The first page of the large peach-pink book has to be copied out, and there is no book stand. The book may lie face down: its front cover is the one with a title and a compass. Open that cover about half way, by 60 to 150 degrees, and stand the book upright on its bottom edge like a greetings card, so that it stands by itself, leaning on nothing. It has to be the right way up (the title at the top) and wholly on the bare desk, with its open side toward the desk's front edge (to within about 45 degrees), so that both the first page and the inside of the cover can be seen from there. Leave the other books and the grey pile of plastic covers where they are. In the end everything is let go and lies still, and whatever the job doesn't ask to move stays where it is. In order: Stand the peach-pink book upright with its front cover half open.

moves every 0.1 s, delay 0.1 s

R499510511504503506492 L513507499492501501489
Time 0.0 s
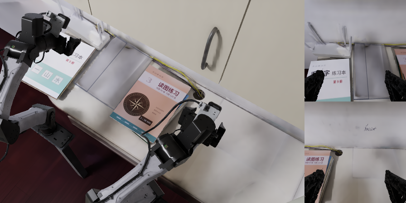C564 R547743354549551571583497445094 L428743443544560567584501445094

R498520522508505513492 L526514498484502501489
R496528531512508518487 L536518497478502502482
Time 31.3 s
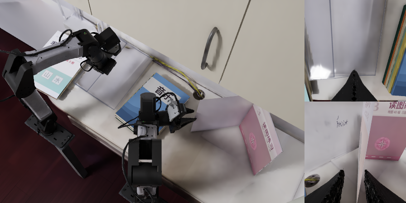C564 R538780373598513517518496402033 L459786428510598516585500447000

R488481482497505498500
R488469481496505498500
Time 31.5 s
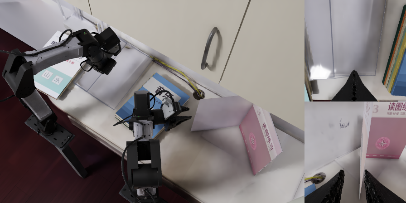C564 R536779372598513516516496401033 L459786428510598516585500447000

R490470485497503498500
R496482483497503497500
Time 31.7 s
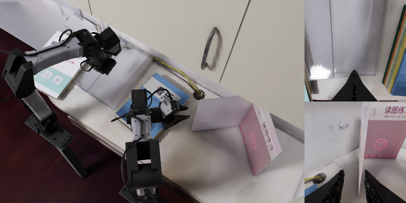C564 R532772373598514516516500401033 L459786428510598516585500447000

R503498479493503497500
R503499484494502497500
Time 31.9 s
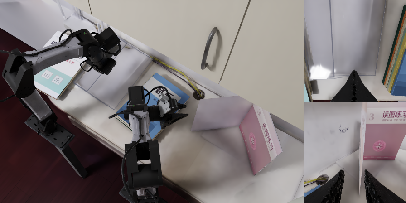C564 R532772371598514514515498401033 L459786428510598516585500447000

R503498489496502497500
R502497491497501497500
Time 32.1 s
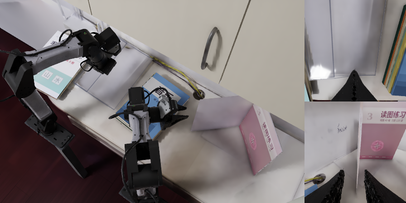C564 R532772370598514514514496401033 L459786428510598516585500447000

R502497492498501497500
R502498494
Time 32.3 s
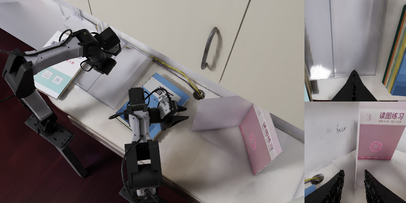C564 R533771369598513513514496401033 L459786428510598516585500447000

R501501496
R501502498
